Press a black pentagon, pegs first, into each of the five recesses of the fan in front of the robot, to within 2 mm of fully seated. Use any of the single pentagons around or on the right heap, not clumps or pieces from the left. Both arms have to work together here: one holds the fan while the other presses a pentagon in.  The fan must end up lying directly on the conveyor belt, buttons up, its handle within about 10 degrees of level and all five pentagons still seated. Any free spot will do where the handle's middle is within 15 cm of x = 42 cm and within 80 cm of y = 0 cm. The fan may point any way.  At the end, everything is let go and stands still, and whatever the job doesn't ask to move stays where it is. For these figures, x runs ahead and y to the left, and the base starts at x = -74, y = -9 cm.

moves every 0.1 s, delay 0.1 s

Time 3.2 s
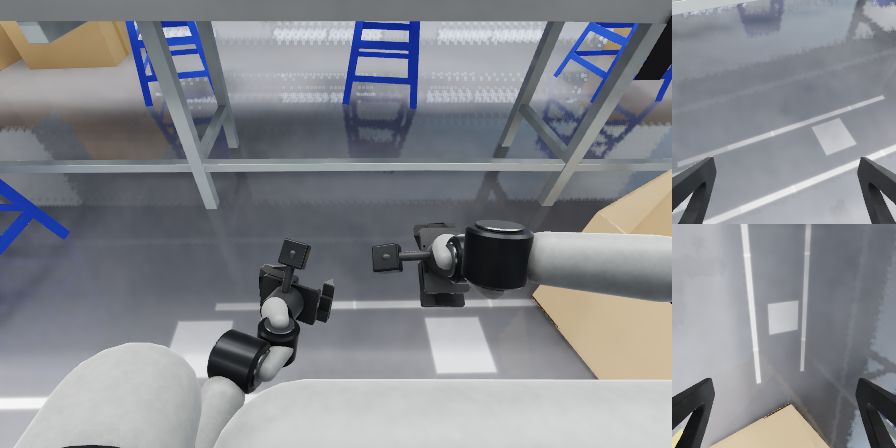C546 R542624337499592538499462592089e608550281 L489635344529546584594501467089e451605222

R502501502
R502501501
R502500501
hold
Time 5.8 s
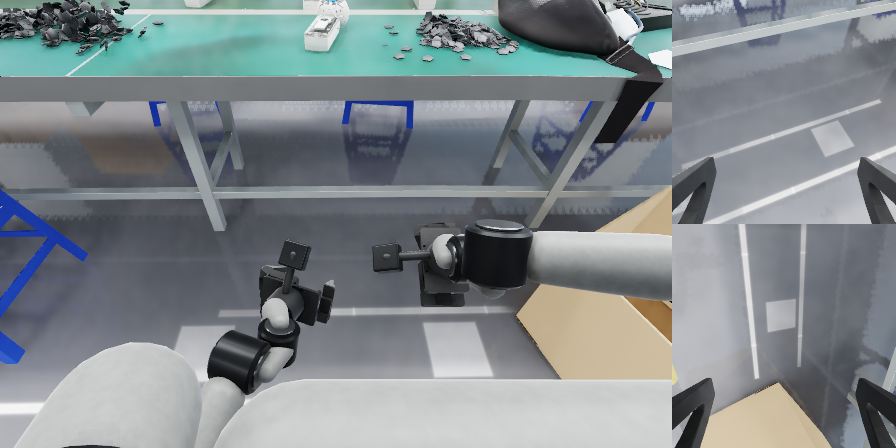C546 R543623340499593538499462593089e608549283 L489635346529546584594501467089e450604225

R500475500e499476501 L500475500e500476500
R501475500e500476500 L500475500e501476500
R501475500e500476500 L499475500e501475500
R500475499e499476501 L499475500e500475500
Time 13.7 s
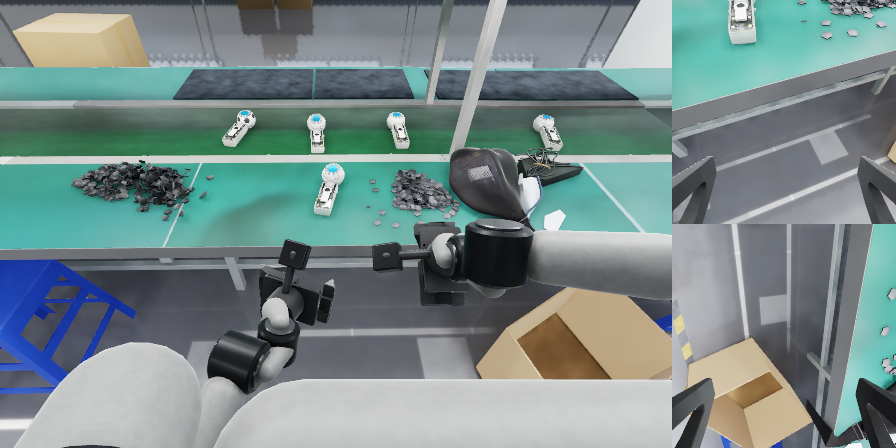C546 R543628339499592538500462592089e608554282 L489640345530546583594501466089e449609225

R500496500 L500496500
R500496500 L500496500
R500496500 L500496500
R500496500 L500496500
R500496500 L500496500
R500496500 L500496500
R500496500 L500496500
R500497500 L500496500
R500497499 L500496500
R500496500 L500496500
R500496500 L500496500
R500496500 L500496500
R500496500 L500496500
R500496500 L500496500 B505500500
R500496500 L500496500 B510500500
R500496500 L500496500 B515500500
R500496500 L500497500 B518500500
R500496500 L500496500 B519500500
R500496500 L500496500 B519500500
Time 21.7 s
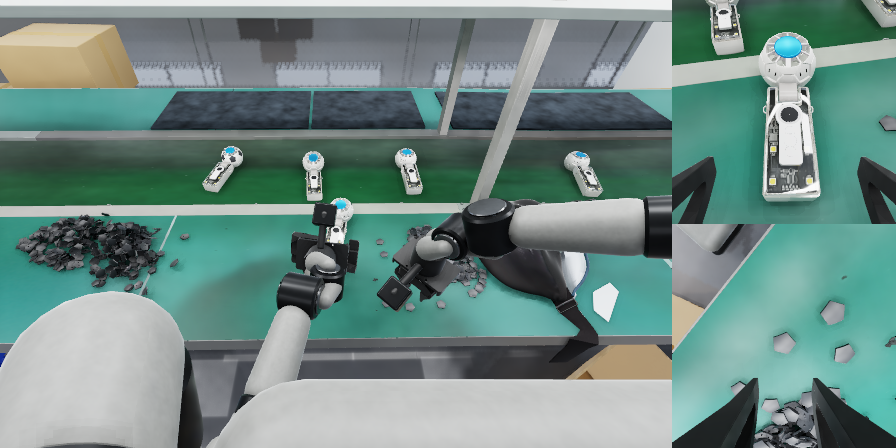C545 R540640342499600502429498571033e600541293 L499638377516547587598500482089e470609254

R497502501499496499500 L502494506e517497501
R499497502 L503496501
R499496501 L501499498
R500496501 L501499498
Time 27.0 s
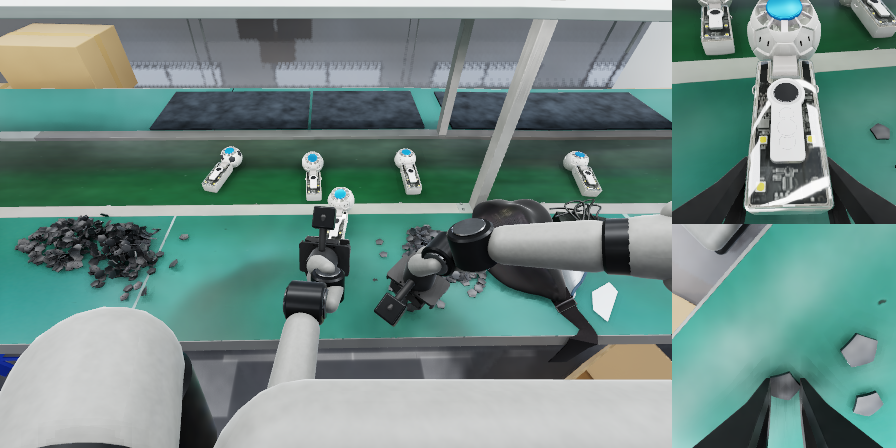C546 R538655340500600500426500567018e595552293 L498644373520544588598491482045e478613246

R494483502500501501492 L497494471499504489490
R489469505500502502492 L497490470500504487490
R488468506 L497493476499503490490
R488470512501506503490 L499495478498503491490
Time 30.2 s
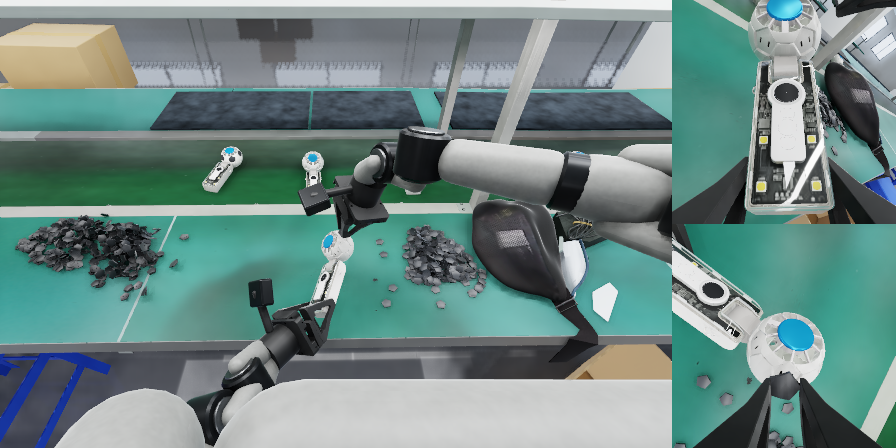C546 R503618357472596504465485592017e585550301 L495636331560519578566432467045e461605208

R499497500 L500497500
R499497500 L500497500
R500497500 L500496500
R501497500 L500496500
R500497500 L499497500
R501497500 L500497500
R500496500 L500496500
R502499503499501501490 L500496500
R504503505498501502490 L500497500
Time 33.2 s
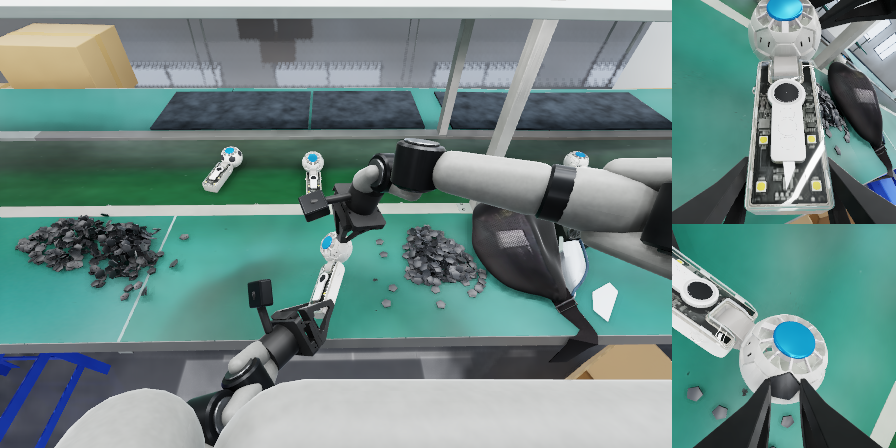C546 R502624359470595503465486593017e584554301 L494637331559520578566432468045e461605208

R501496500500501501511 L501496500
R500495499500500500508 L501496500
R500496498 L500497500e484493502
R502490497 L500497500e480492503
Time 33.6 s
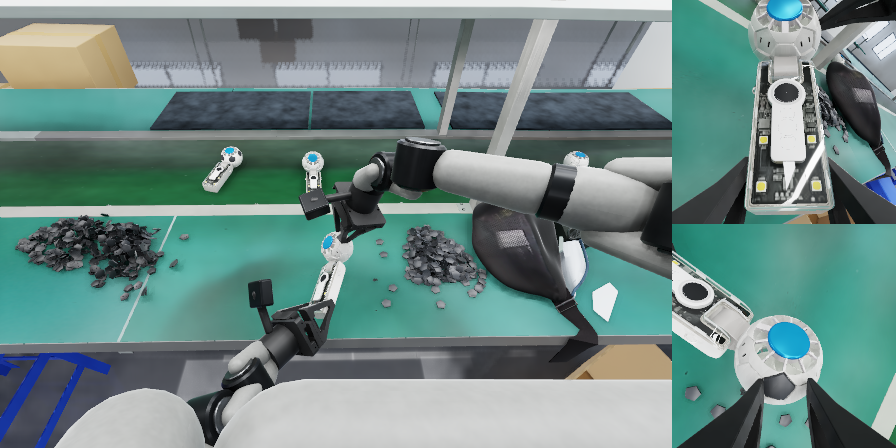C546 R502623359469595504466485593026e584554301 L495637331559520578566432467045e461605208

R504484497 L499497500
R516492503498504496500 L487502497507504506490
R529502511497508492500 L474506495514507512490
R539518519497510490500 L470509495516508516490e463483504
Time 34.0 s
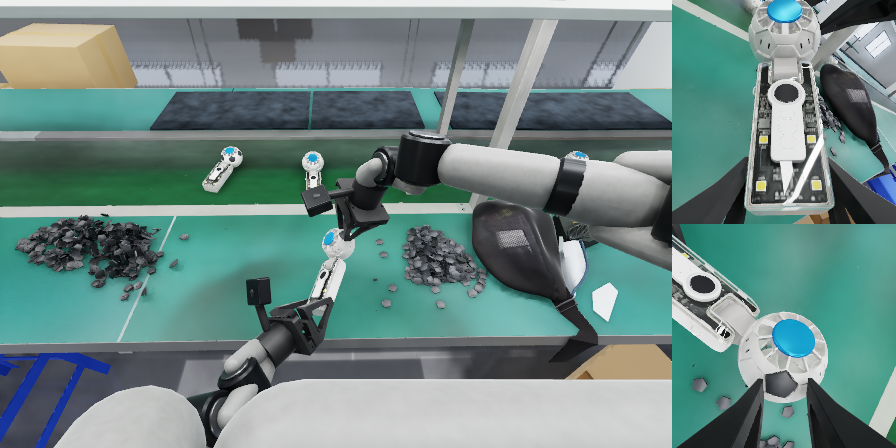C546 R506621360472596503467487594026e585552301 L492635331562515577567438458045e455604209

R541529521497509489500 L477510495513509515490e464484508
R537535522497509489506 L478509500514510516490
R527535521496509489506 L476505507517509516490
R514531514497508491500 L481502510516508514490
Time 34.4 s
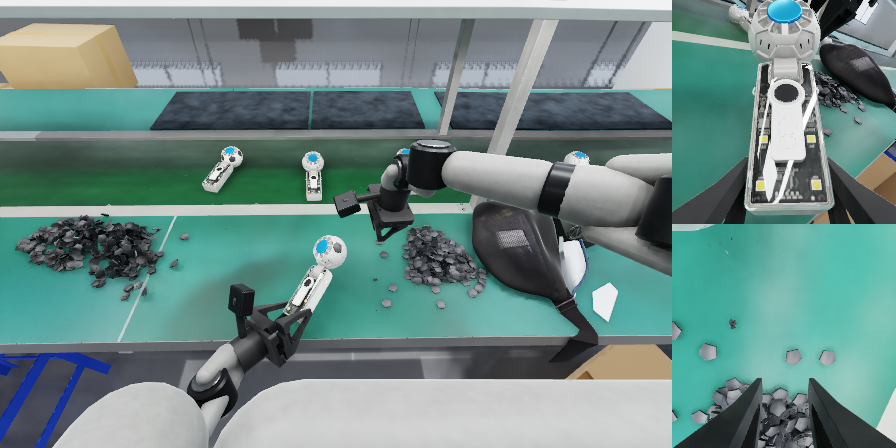C546 R524635370490599503481495598030e582554302 L484639330569512571570464438045e445601212

R504526508498506493500 L484501511514507513490
R498517505498504496500 L488500509510504510490e483493517
R498510504498503497500 L491499506507503507490e484492513
R498502502 L493499503503501504490
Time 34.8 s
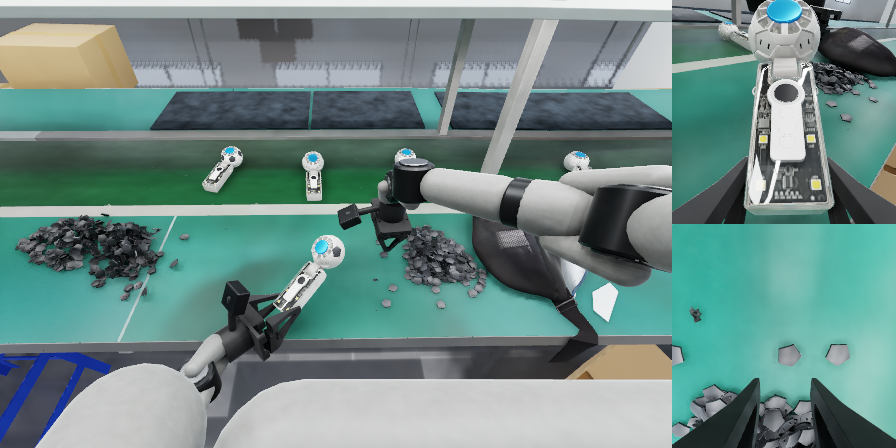C546 R528646374500600500488500599031e573559305 L480640334574510567567486427045e442601218

R496496500 L493499502
R497495500 L495499500
R498495500 L495499500
R498495500 L495499500
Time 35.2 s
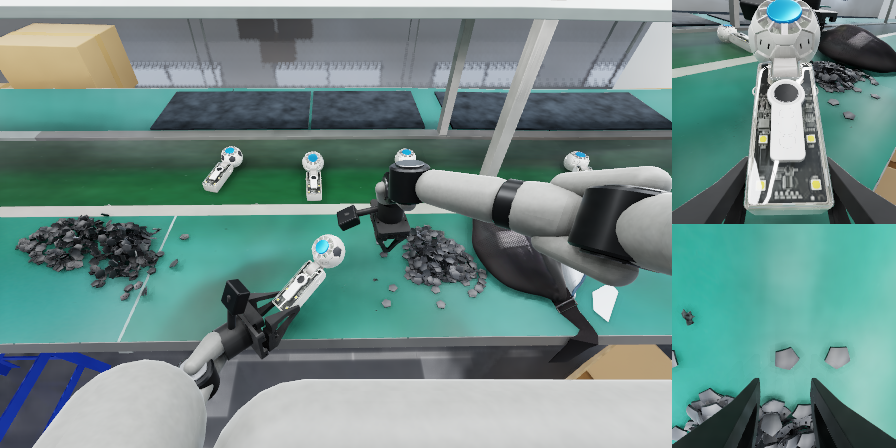C546 R528647374501600500489500599031e571559305 L479640334574510566567488427045e440601219

R498495500 L495499500
R499496500 L495498500
R499496500 L496497501
R499496500 L498497501
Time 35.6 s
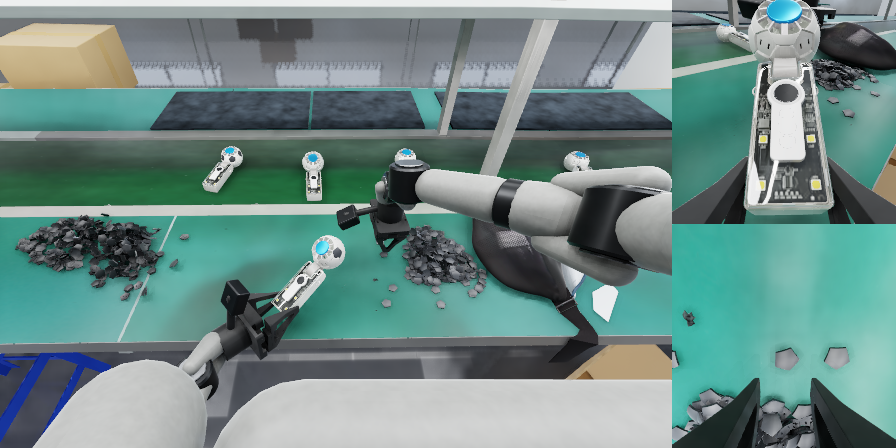C546 R528647374501600500489500599031e571559305 L479640334574511566567489426045e440600219

R500496500 L499496501
R500496500 L499496500
R501497500 L499496500
R501497500 L500496500
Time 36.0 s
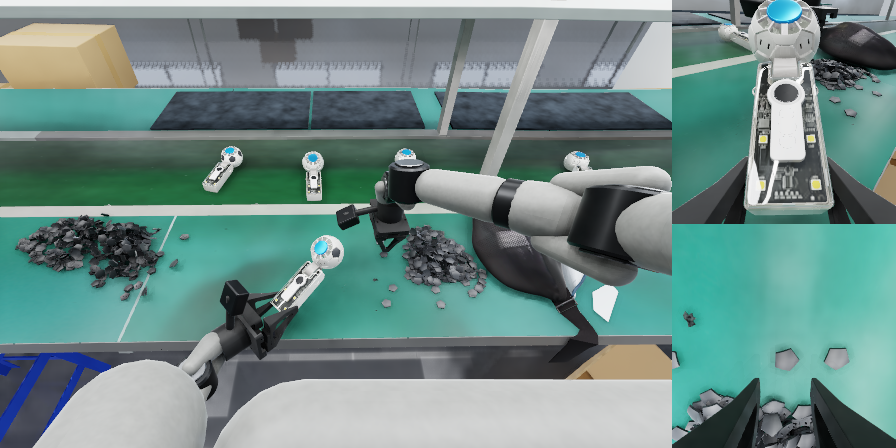C546 R527647374501600500489500599031e571559305 L478641334574511566567489427045e439600219

R501497500 L500497500
R500496500 L500497500
R501497500 L500497500
R501497500 L500496500
R500497500 L500496500
R501506501501501500500 L500496500
R503515502501502500500 L500497500
R501517500 L500497500
R498513499 L500497500
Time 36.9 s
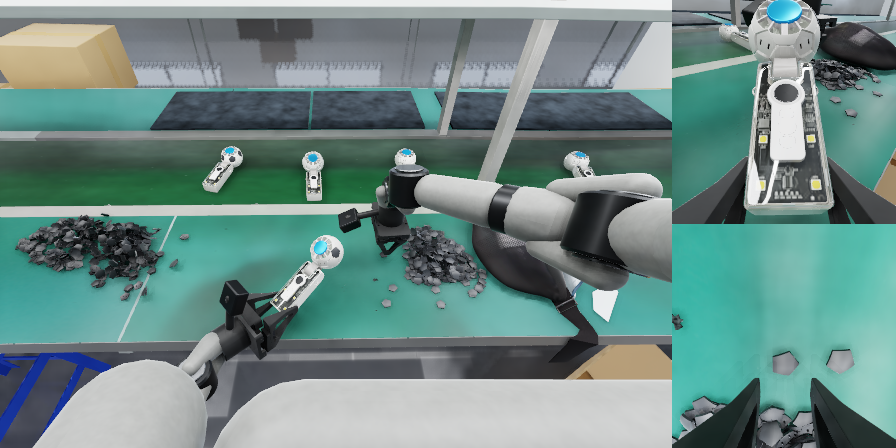C546 R529651374501600500491500600031e569561305 L478641334574511567567489427045e439600219

R495506502 L500496500
R496503503 L500496500e493493503
R497501502 L500497500e492493503
R497501501 L500497500
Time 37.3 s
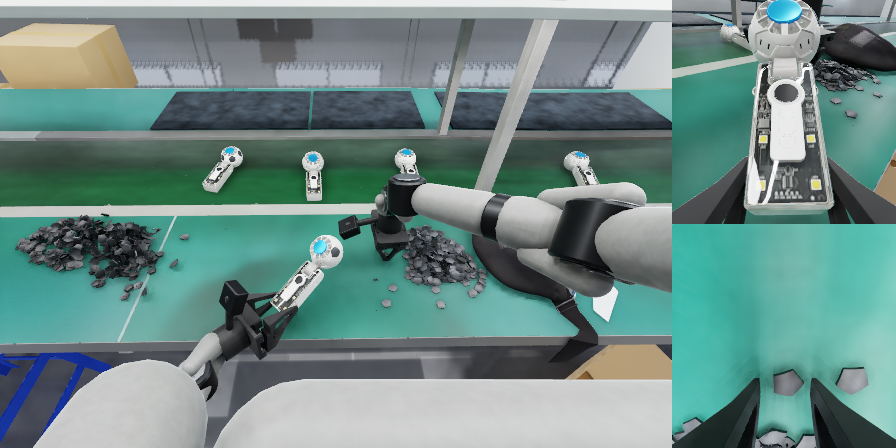C546 R529655374501600499491501600031e567564305 L478641334574511567567489427045e438600220

R498499502501499501492 L496496504504502504490
R498498501500499501492 L493497506508504507490
R498498500500500501486 L493498507509506508490
R499498500500500500491 L495497506509507508490
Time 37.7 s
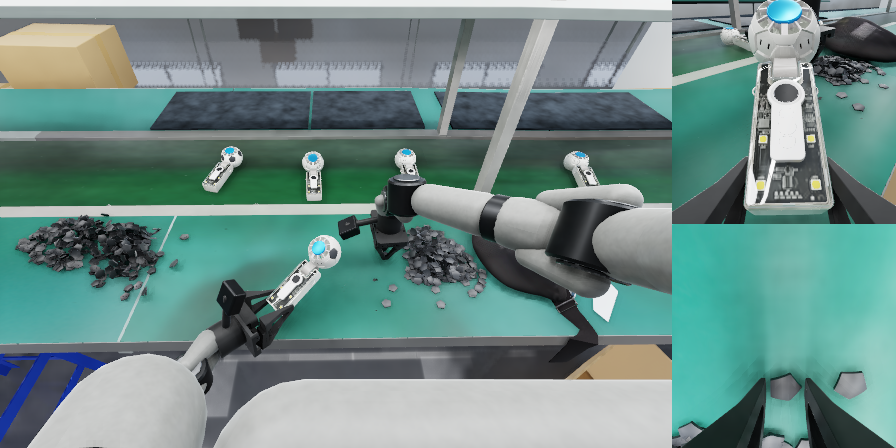C546 R528655374500600500491500600022e567564305 L475641336575511565566498425045e437600222

R499498499500500500489 L496496506509506508490
R499498499500500500491 L496496507509506508490
R498485499500498502492 L496496509510507509490
R498471499500496504492 L495495511512508511490
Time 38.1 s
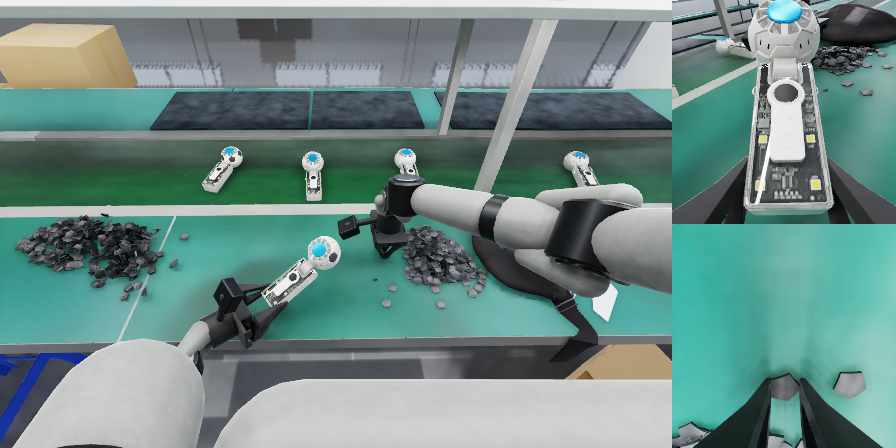C546 R528655374500600500491500600018e567563305 L473641338578511561559515421045e436601228

R498464500500495504490 L495492513513508511490
R503463502500496503490 L496492513513508511490
R497465497500495504490 L497492513513508511490
R493467493500495504490 L498491513512508511490
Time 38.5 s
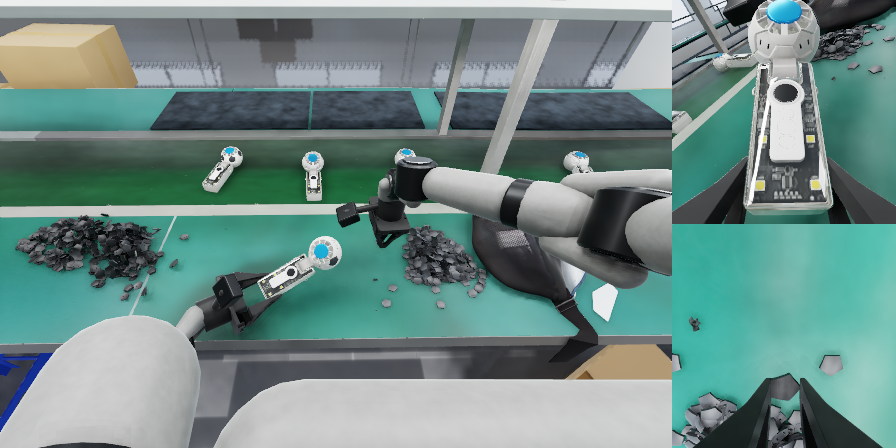C546 R525644374493600500485499599018e574559305 L470640343582513555547538421045e436601236

R490467491499495504490 L499490514512508511490
R488466489499495503490 L499490514513508511490
R485466488500495503490 L500489515513508511490
R483467486500496504490 L501489515512508511490
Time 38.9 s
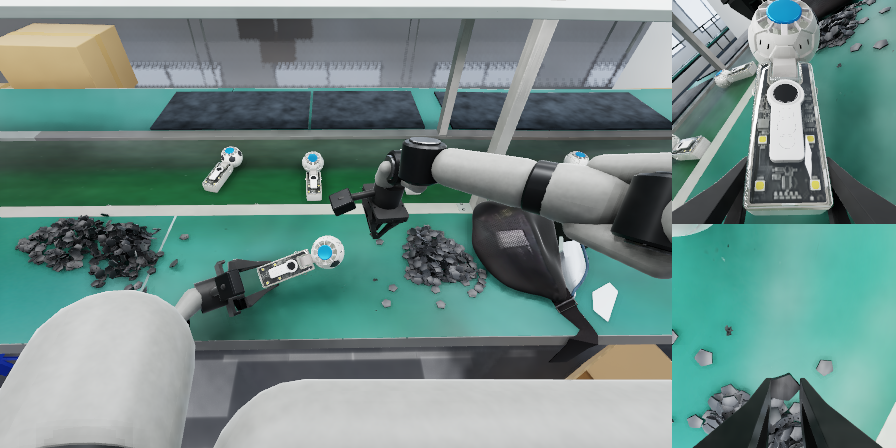C546 R519632370487599499477498597017e579554304 L469638349585517550532558425045e436601246

R492478491499498502490 L502490510507505507490
R492480490499497501490 L502490509507505507490
R486477487499496502490 L503492510510507509490
R487479489499497502490 L502490510508505506490
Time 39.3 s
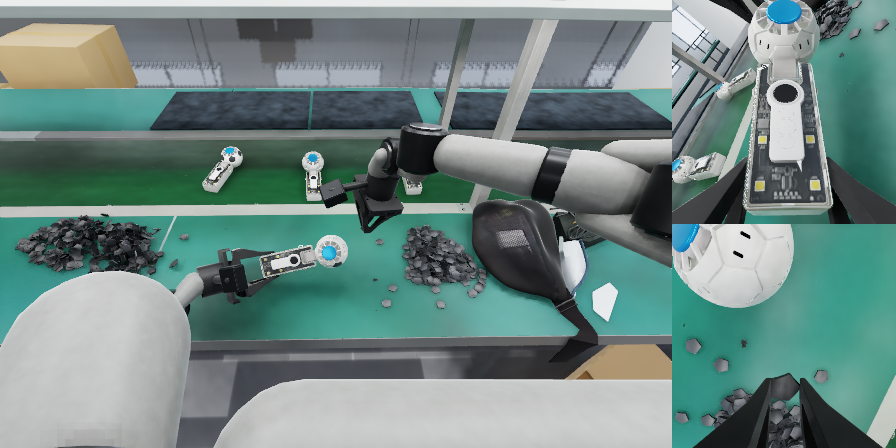C546 R514624366483599498473497596017e581551304 L470636353587521545519570431045e436600254

R489481492500498502490 L502487511508504506490
R488483490499498502490 L502490509508505508490
R486483489499497503490 L502489511508504507490
R493487494 L500489507505502503490
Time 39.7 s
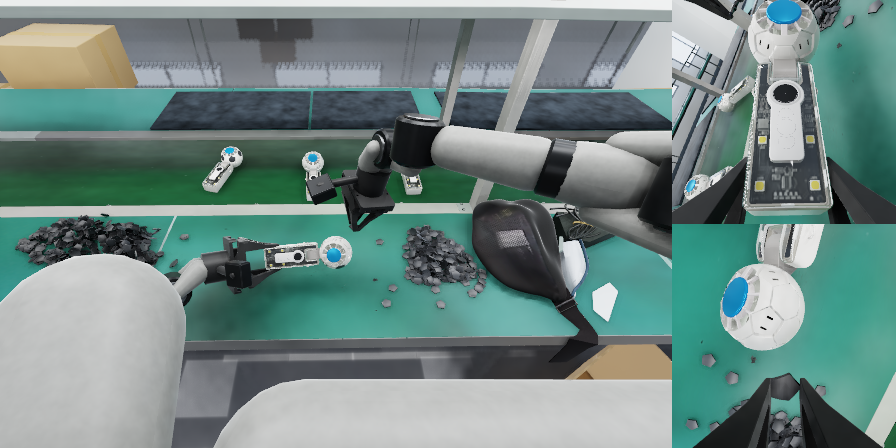C546 R508619362479598497469496595017e582549304 L471634356588526541506578438045e438599260

R494492494 L501491506505502502490
R494493495499500500490 L501493505505502504490
R491492494 L502491507505502504490
R492493494500499500490 L501489506505502503490
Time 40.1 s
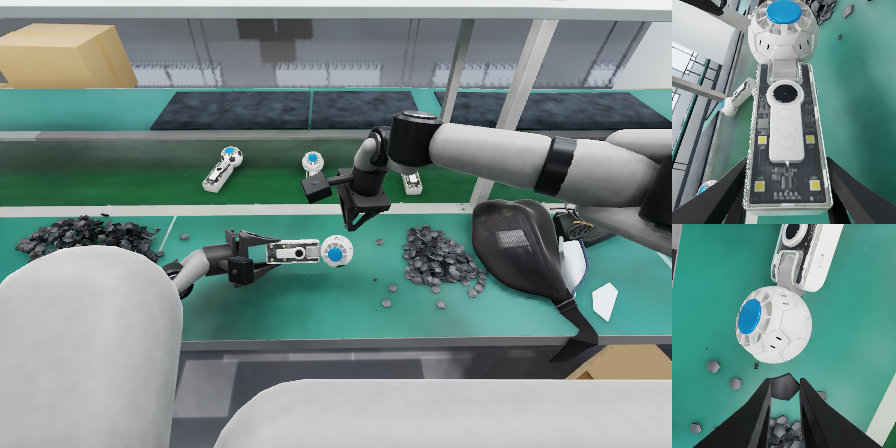C546 R506617360479598497469496595017e581548304 L472633359587528540500582443045e439599264

R491494493 L501490506505502502490
R494497496 L499494503
R497500498 L499496501
R498503499 L499495500e494493500
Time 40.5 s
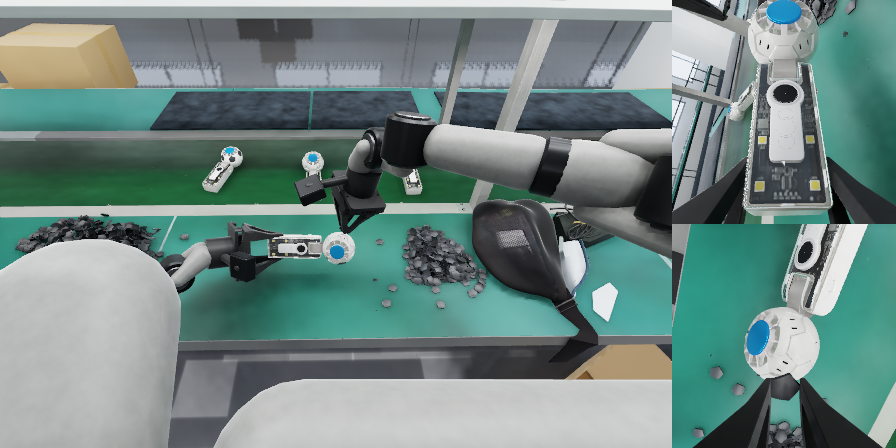C546 R503617359478598496468496595017e581549304 L473631360588528539497585447045e439598266

R498501499 L498495500e494492500
R499499499 L498498500
R500496500 L497497501
R500496501 L498496501
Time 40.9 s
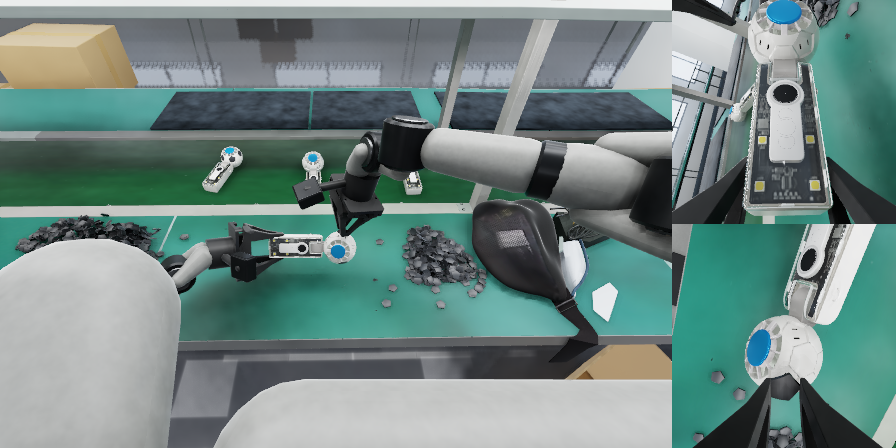C546 R503618358478598496467497594017e580549304 L473630360588527539497585447045e439598266

R500496501 L499496500
R500496501 L499497499
R500496500 L500497499
R500497500 L500497499
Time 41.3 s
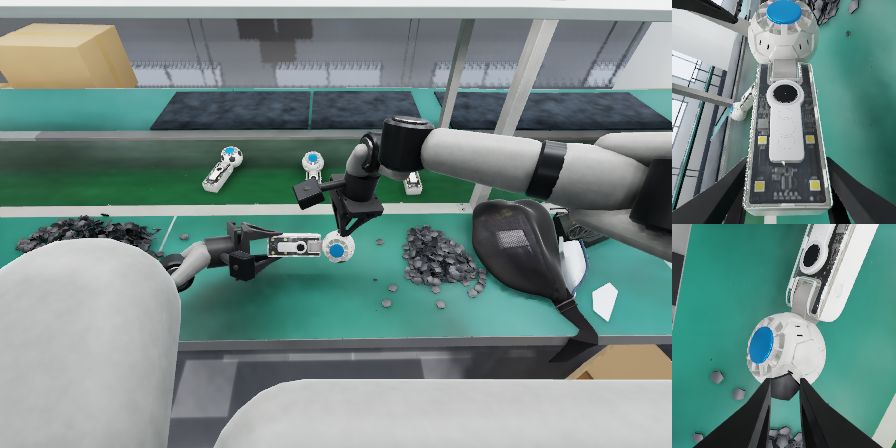C546 R503618358478598496467497594017e580549304 L472630361588527540497585448045e438597266

R500497500 L501498499
R500496500 L501498499
R500496500 L501497500
R500497500 L501497500
R500497500 L500497500
R500496500 L500497500
R500498501499499502490 L500496500
R502501502498498502490 L500496500
R501503502 L500496500
R500504500 L500497500
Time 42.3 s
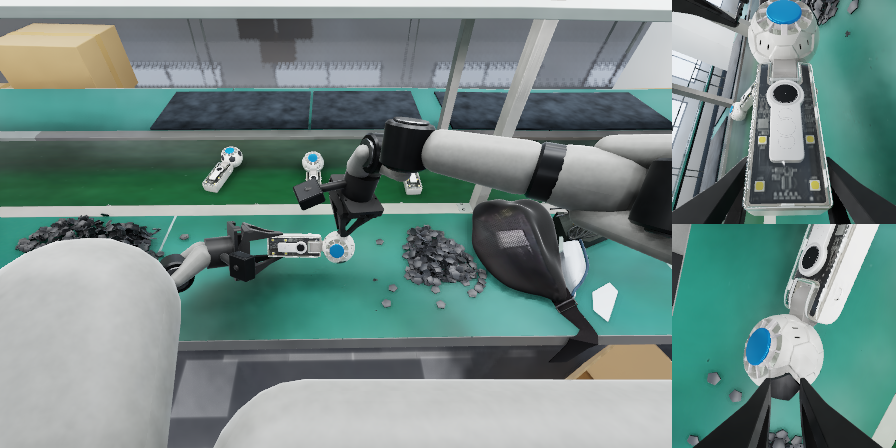C546 R503619359477597495466497594017e580550304 L472630360588527540497585448045e438597266

R498503499 L500497500
R497503499 L500496500
R498503500 L500496500
R498503499 L500496500
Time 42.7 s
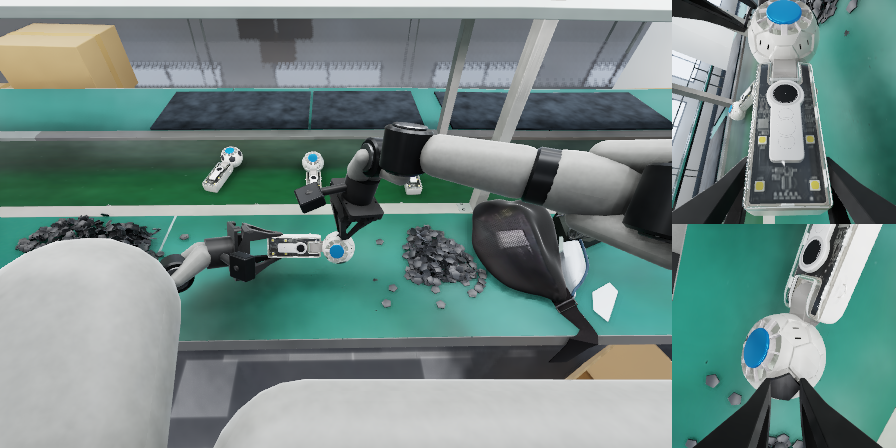C546 R503622359477597495466497594017e579551304 L472631360587528540497585447045e438597266

R499502499 L500496500
L500495500
L500495500
L501495500
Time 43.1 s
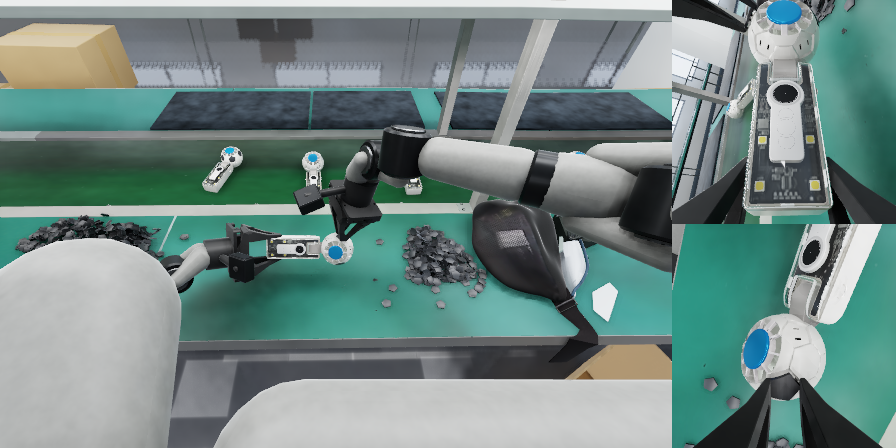C546 R502623359477597495466497594017e579552304 L472631360587528540497584447045e438597266

L501495500
L501495500
R500497500 L501495500
R500496501 L500496500
R500496501 L500496500
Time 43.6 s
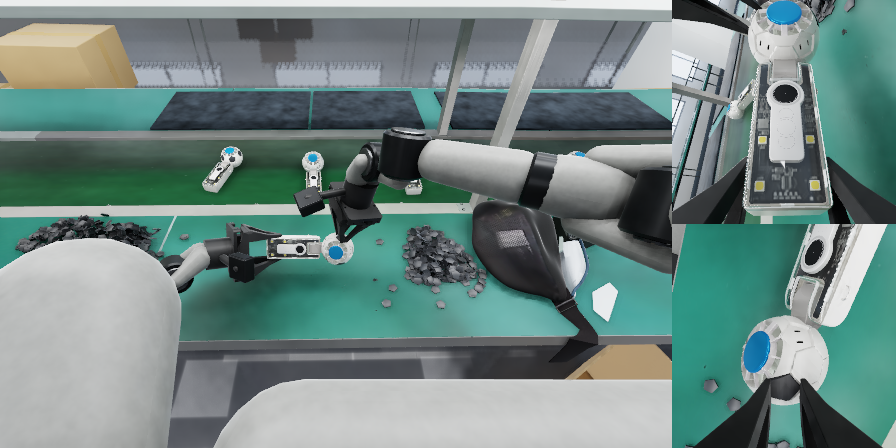C546 R502623358477597494466498594017e579552304 L472631360587528540497585447045e438597266

R500496501 L500496500
R500495500 L500496500
R500495500 L500496500
R500496500 L500496500
R500496500 L500496500
R500496500500500500514 L500496500
R500495500500500500511 L500496500
R500495500500500500508 L500496500
R500494499 L500496501
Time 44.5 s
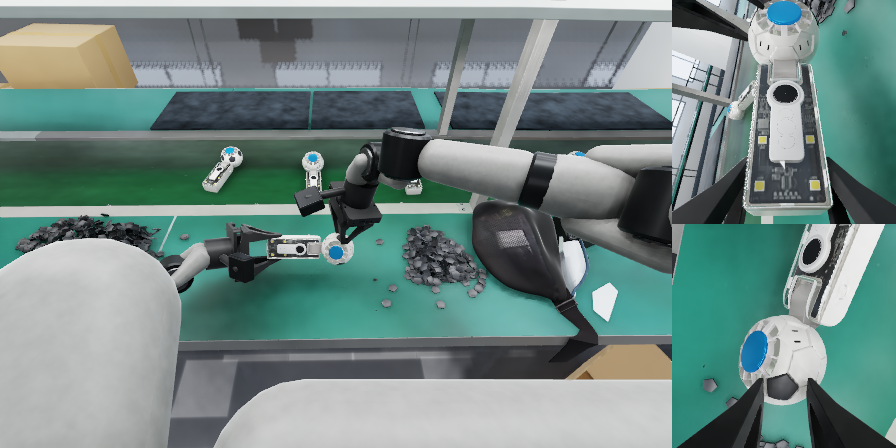C546 R502623359477597494466497594026e579552304 L472631360588528539497585447045e438597266

R502488499 L500497501
R503482499 L500497501
R515482498501496498500 L500491505504505507490
R528485496501492496500 L501484510508510514490
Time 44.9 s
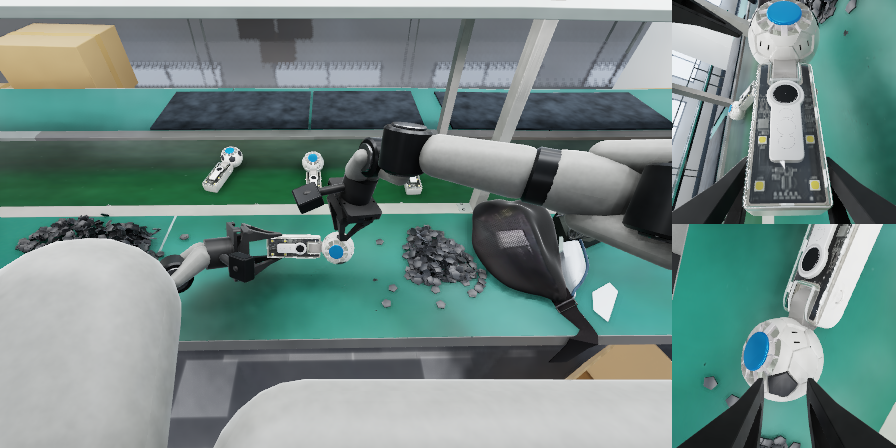C546 R502620359477597495464496593026e581550304 L472631360588528539496585448045e438596267

R539500490502488494500 L502478514511513518490
R544515483502487493500 L504477514511514518490e493473528
R542527477502487492506 L505481511510513518490e493474524
R536531476503487493506 L505481510510512517490
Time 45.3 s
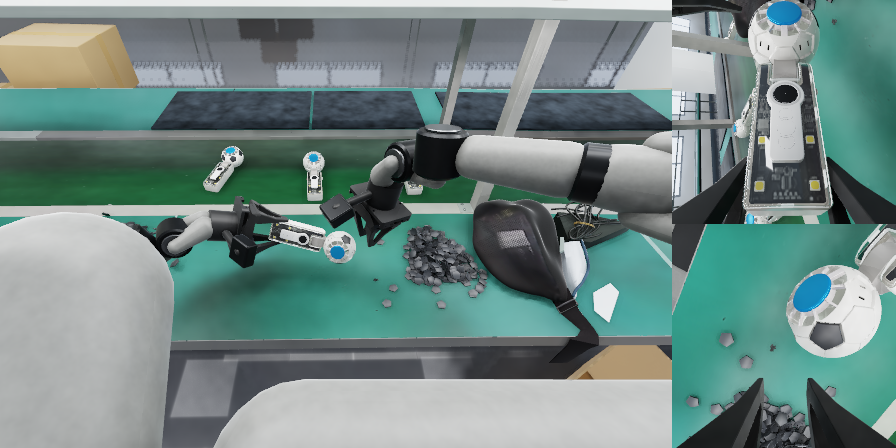C546 R517623354486599495448496586027e589546299 L475623365586542528469588464045e437590276

R523534474503486494500 L505481509510513517490
R516537472502486494500 L509479509511514517490
R506533479502488495500 L510481508510513515490
R501528486502490496500 L509485506508511514490e498479514
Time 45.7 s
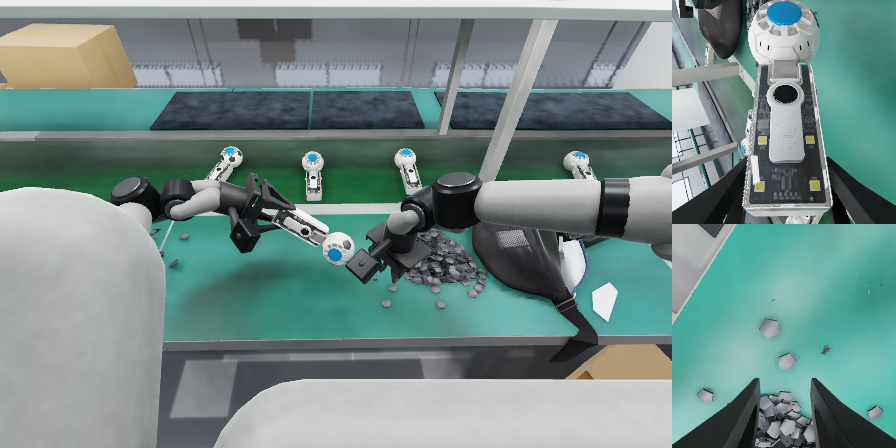C546 R526638344496600498432499574031e593547296 L478616368580556521446583485045e436584284

R500518494502494497500 L505490505506508510490e493480508
R495510495501495499500 L501490504505505507490
R497503498 L494495504502501505490
R499500499 L497498501500500503490
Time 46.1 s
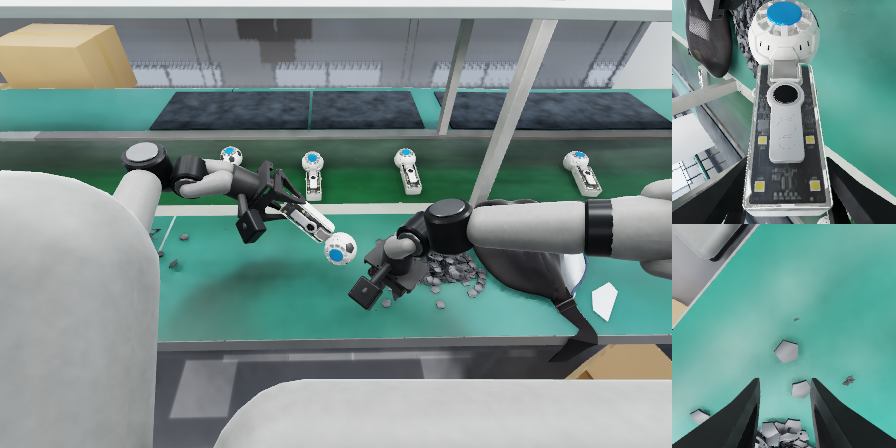C546 R527646341500600500427500568031e592551296 L481613369576563517436577498045e436579287

R499497499 L497501501
R498497499 L496501501
R498497499 L496499501
R498497499 L495499502
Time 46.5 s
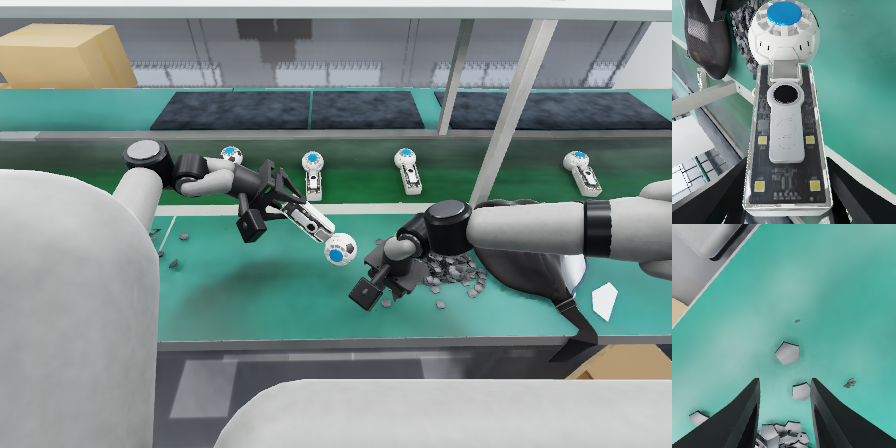C546 R527646341500600500426500568031e592551296 L481613369575564516436576498045e436578288

R499497499 L497499501
R499497499 L498498501
R499497499 L498497501
R500497500 L499497500
R500497500 L499497500
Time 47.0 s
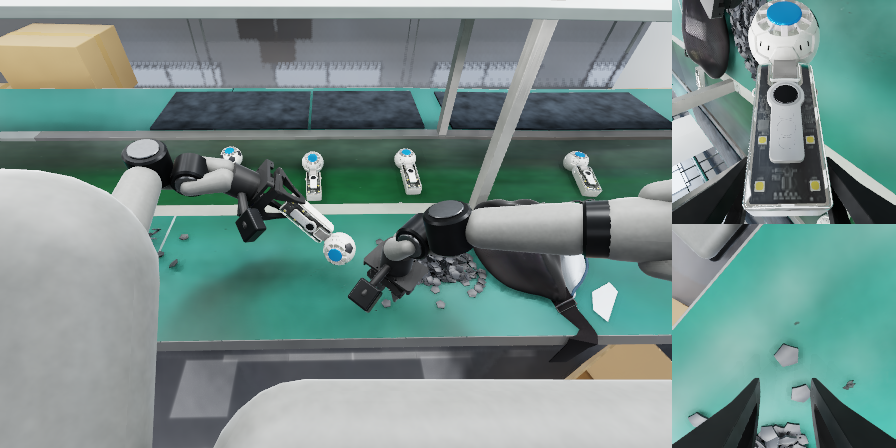C546 R527646341500600500426500567031e592551296 L481613369575564517435576498045e436578288

R500497500 L499498500
R500496500 L500498500
R500496500 L500497500
R500497500 L500497499
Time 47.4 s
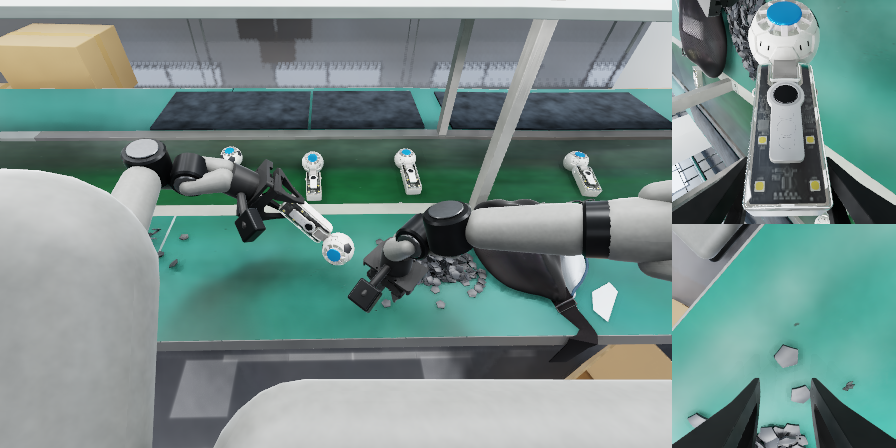C546 R527646341500600500426500567031e591551296 L480613369574565517434575498045e436578288

R500496500 L500497499
R499506499 L501497499
R498515498500501500500 L501497500
R499517497 L501497500
R499513497 L500497499e490488498
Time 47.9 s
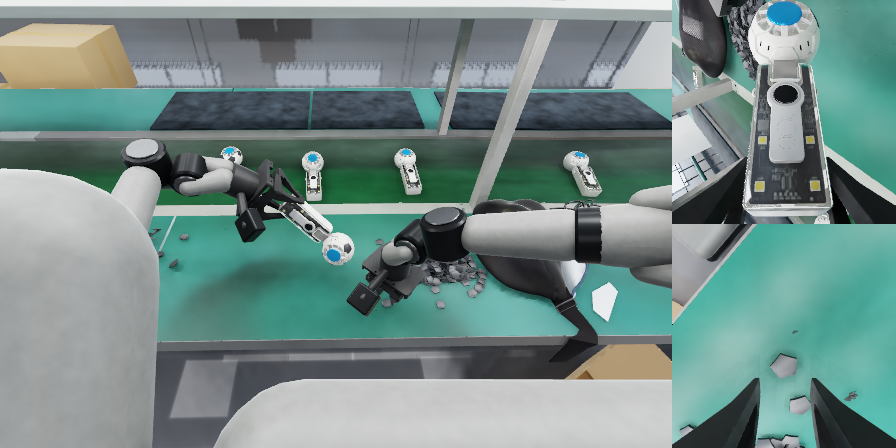C546 R526651341500600500426500567031e590553296 L480613369574565517434575498045e436578288

R500506501 L500497500e488485497
R499503501 L497495500
R499502501 L499490503
R499501500 L502494501
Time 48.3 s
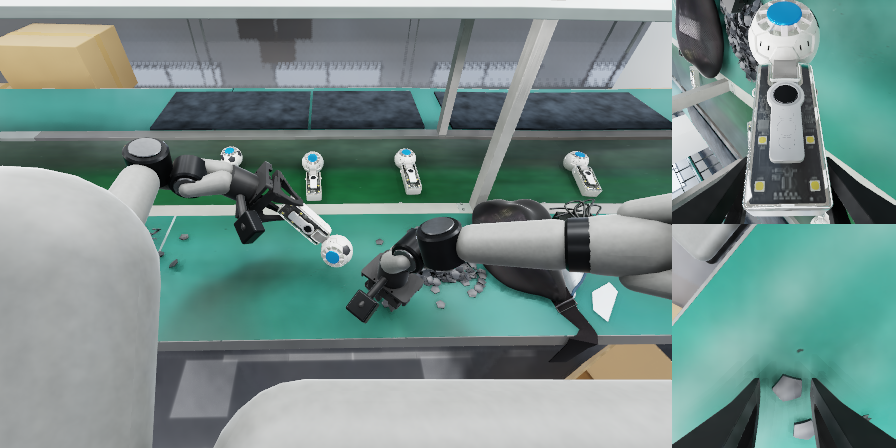C546 R526655340500600500427500568031e589556296 L480614369574565517434575497045e433576287

R500499500500500500492 L506493500502503503490e492482502
R500498501500500500492 L508490501505506506490e492477505
R500497501500500500486 L506486503507508509490
R500497500500500500490 L505485505507507509490
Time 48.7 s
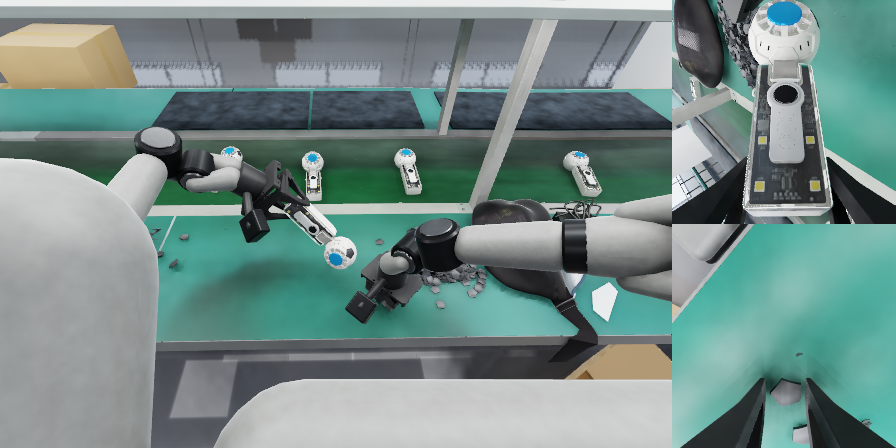C546 R526655341500600500426500568022e589557296 L483613369571569515430571504045e432572288

R500498500500501500488 L509488500506508508490
R501497500500500500491 L512491498506509508490e498480506
R500488500505497501492 L514491498507511510490e498476508
R500478500509494501492 L513485500508512511490
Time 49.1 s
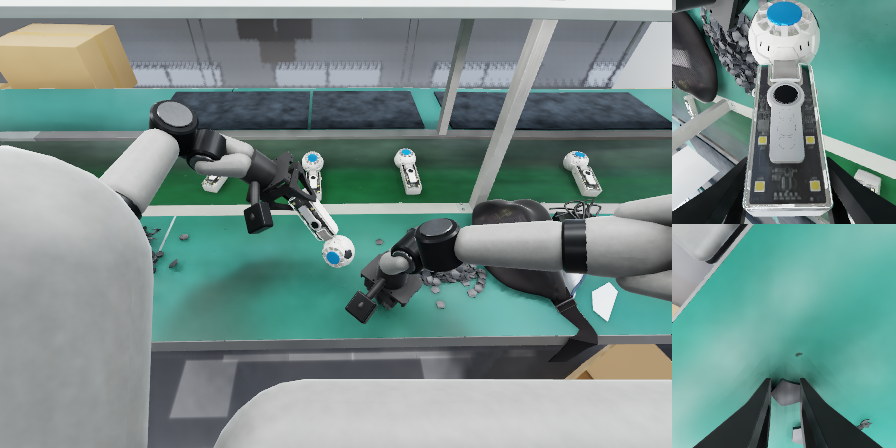C546 R525655341500600501426499567017e589556296 L487610369564576513423562518045e432568291

R500471500511493501490 L511484501509512511490
R502469506513494500490 L517487497509513511490
R499469506513494500490 L522491493508514510490e501475507
R495469502512494500490 L519491494508513511490e499469507
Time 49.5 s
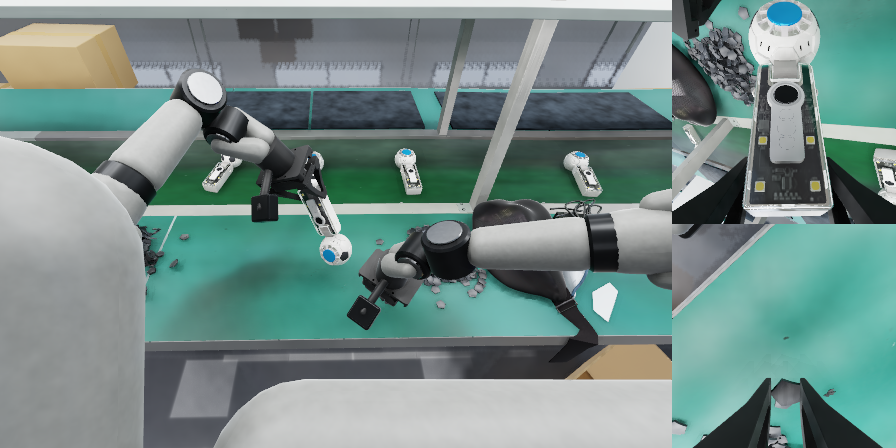C546 R523647340497599516419488558017e593550295 L492606368553584513419545538045e434563294

R493467504513494501490 L514486497509512511490
R491466505513493501490 L511486497510512512490
R488466505513493500490 L515493491508513511490e503476505
R485465506513494500490 L520495488507514510490e504472506
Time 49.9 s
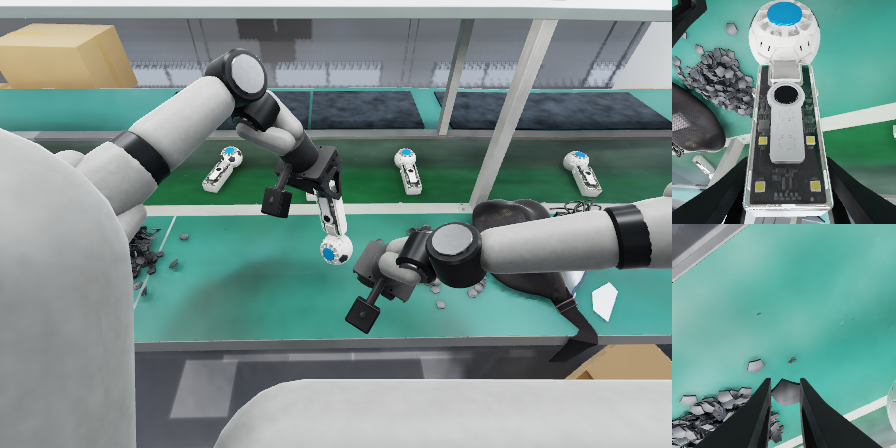C546 R519636340493594532414478546017e594544294 L498604366541590515422526556045e435555297

R482465507512493501490 L516491492508513510490
R482467507512493501490 L513489495509512510490
R488478505508496501490 L510495494505509506490
R488482504507496501490 L511499490504509506490e504476503
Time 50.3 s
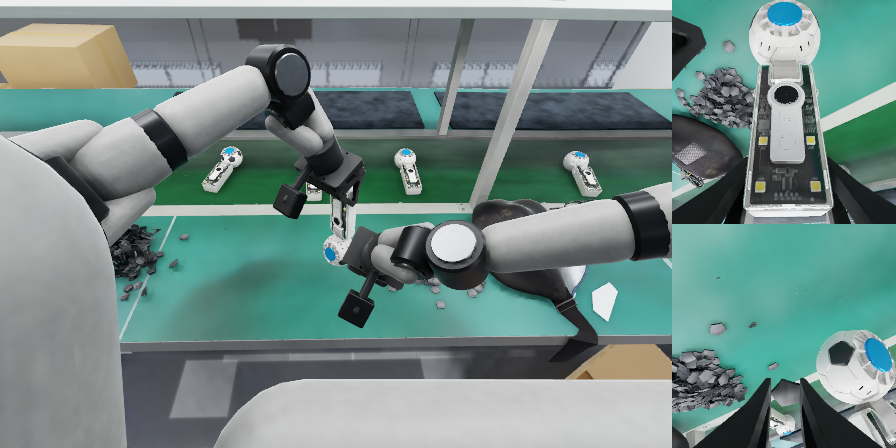C546 R513625343489588546411471534017e594539294 L505602363531593518430509571045e437549299

R488482505508496501490 L509499491505509508490e504471502
R487481505508495501490 L507494494505508507490
R488485505507496501490 L506492497505507505490
R492490506505497500490 L508498493504507506490
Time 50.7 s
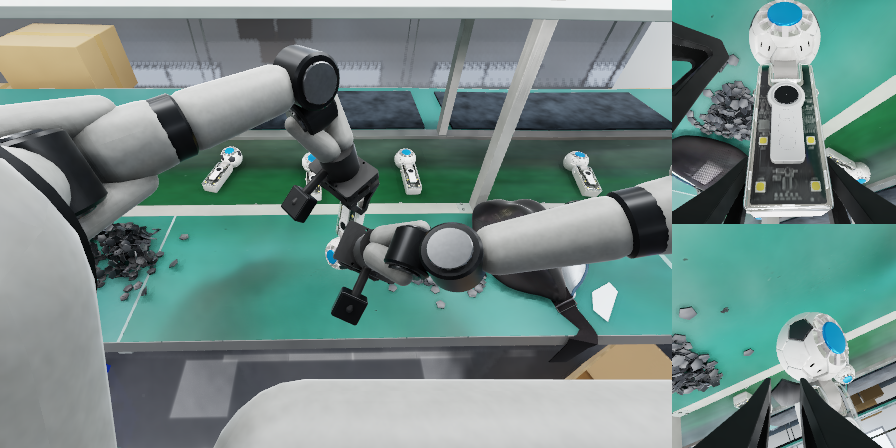C546 R509620344485583554409467525017e592538295 L508602360524595521438499578045e439543300

R493493505504497500490 L508500491503507505490e505481501
R495493506505498500490 L506498494504506505490e504477501
R497495504503499500490 L501494499503503503490
R499498504 L499495501
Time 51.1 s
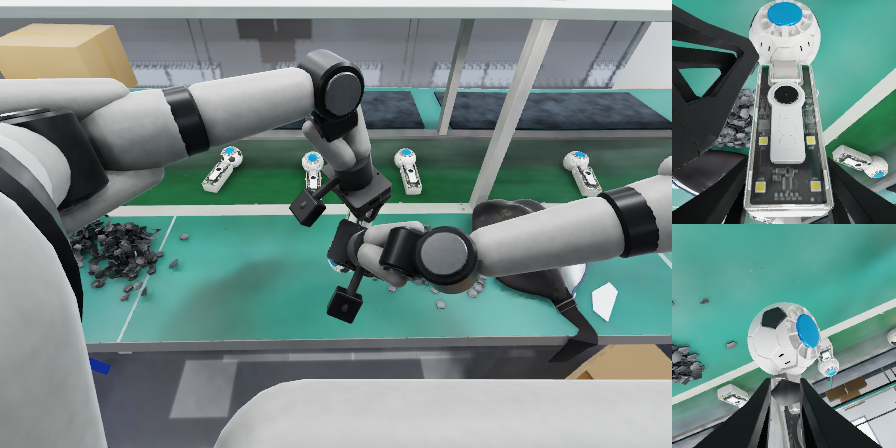C546 R506619346483580558408466520017e591538296 L512603357520595523446491584045e441539301

R500500505
R499501506 Le501488499
R498499503 Le501487499
R498496502 L498498500
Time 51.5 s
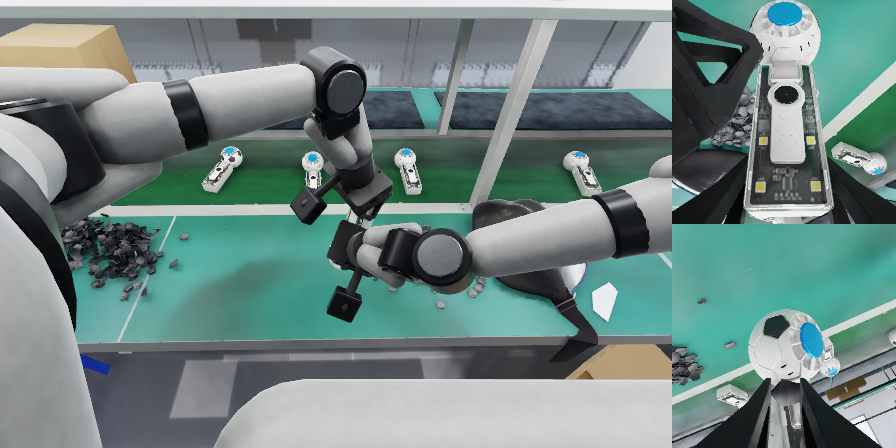C546 R506621347483579559408466520017e590539297 L512603357520595524446490584045e442537301

R499495502 L498497501
R499494502 L499498500
R500495501 L499498500
R500495501 L499497500
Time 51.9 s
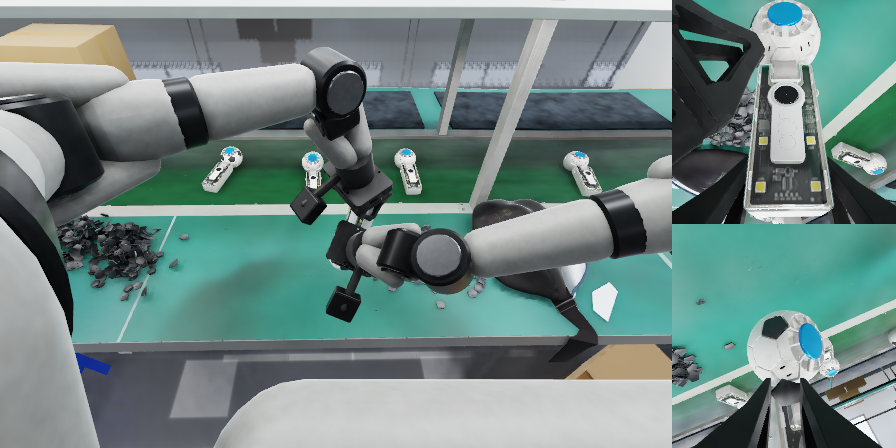C546 R506621347483579559408466520017e590539297 L512603357520595524446490584045e442536301

R500495501 L500497499
R500495501 L500497500
R500496500 L500497500
R500497500 L500497500
